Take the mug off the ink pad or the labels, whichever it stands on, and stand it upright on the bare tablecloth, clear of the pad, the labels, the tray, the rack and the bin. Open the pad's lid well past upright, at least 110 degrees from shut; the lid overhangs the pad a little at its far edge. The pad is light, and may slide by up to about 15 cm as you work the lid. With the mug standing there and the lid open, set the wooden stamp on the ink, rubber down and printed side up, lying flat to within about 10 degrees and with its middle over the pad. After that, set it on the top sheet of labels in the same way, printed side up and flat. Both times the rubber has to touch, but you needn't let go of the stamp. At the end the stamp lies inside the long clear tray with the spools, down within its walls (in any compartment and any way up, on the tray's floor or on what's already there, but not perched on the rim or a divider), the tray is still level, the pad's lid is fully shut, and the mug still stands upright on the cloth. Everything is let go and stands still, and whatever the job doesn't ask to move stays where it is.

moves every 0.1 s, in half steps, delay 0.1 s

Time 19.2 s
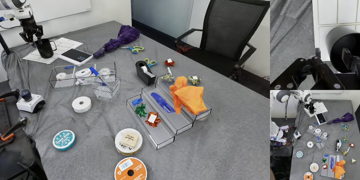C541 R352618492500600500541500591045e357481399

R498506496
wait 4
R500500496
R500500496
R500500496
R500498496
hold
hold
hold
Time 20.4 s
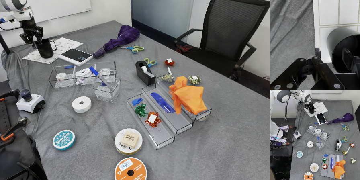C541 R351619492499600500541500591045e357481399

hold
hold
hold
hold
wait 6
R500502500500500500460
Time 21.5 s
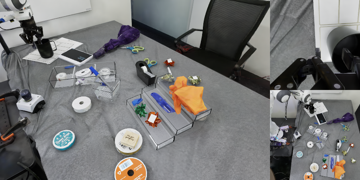C541 R351619492500600500541500591045e357481399

R500502500500500500460
R500502500500500500460
R498500502500500500466
R498500502500500500475
R498500502500500500484
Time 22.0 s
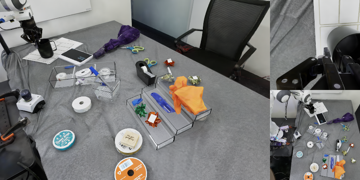C541 R352619492500600500541500591011e357481399

R498500502500500500493
R498502500500500500495
R498502500500500500495
R498502500500500500495
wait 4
R500474500
R500444500
R530416494
R561394487498502500495
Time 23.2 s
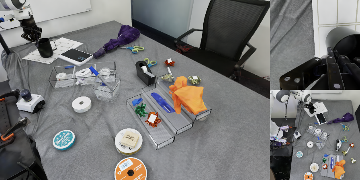C541 R352617493500600501541499591004e357480398

R587412479
R600440476498502504495
R600470474498502506495
R569488478496500506495
R567494480496500506495
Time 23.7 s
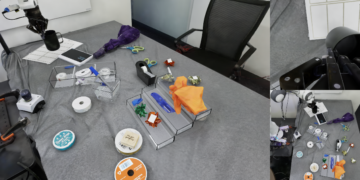C541 R368605491503600501544498590004e357475391

R569494484498500506495
R581492485498500508495
R567490490498500508495
R573490492500500508495
R576490494500500508495
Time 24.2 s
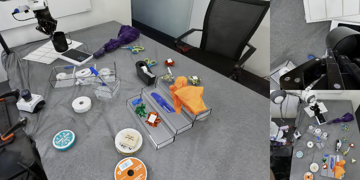C541 R381606487503600500547498588004e360475389

R586492495498500508495
R568494500498498508495
R572496500498498508495
R576500502499500510495
R586500499499500510495
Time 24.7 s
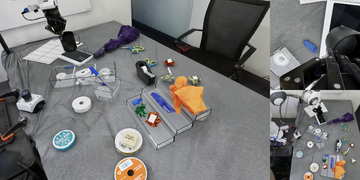C541 R395605484504600500548498587004e363476388

R570500502499500510495
R574500500499500510495
R578500502499500510495
R588500501499500510495
R570500502499500510495
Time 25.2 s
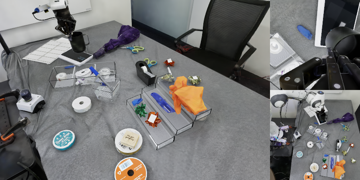C541 R409605482504600500551498586004e368478388

R574502502499500510495
R578502502501500510495
R590502501501500510495
R572502502501498510495
R576502500501498510495
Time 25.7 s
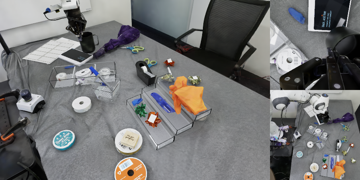C541 R424605480504600500553498585004e372481388

R580502501501500510495
R590502501501500510495
R572502502501500510495
R576504502501500510495
R580504503501500510495
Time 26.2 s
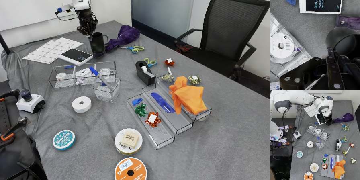C541 R438605478504600499555498584004e378485389

R592504501501500510495
R574504502501500510495
R570522504503500510495
R562538503503498510495
R548536507503498510495
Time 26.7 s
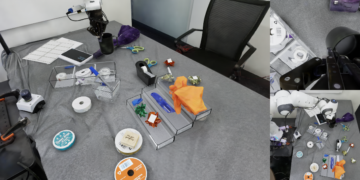C541 R451606476505600499557498582004e382490390

R534544506503498510495
R524546509503496510495
R516544509503496510495
R515538511504496508495
R515532511504496506495
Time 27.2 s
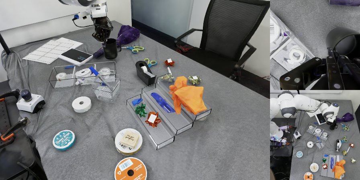C541 R455614475503600498557500582004e386496392

R515526511506496506495
R515522511506496504495
R513518511506496504495
R513518511504496504495
R513520511504496504495
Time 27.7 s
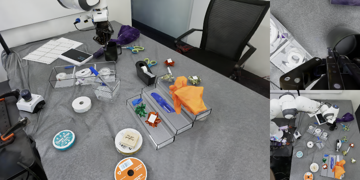C541 R455618475502600498557501582004e388499392

R513520511504496504495
R513516511504496504495
R513510511504496502495
R513508511504496502495
R514508509504496504495
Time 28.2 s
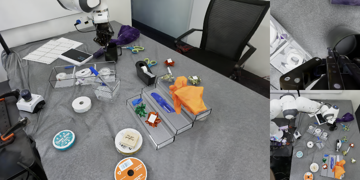C541 R455620475501600498557501582004e388500393

R512508509504496504495
R510508509504496504495
R506508506
R502506502
R498506500
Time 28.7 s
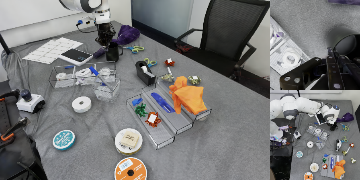C541 R457620477501600500556500583004e389501393

R496506498
R496506496
R494506496
R494506496
R498500498498500502531
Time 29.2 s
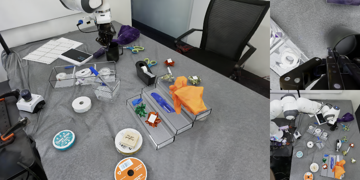C541 R458620477501600500555499583004e389502393

R500496500498500502531
R500496500500500502531
R502492502500500500522
R502486502500500500513
R502484502
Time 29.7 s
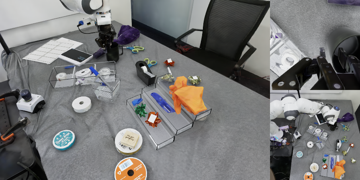C541 R457621477500600500555500583034e390503394

R502484502
R500484500
R498486500
R498490500
R496492500
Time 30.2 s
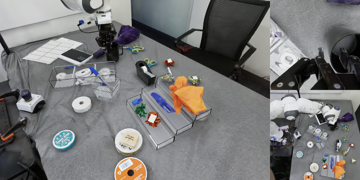C541 R458620477500600500555500583036e390503394

R496492498
R496494498
R498494496
R498496496
R498498496
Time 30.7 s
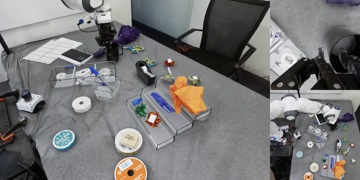C541 R458620478500600500555500583036e389503394

R498500496
R496500496
R496502496
R498502496
hold
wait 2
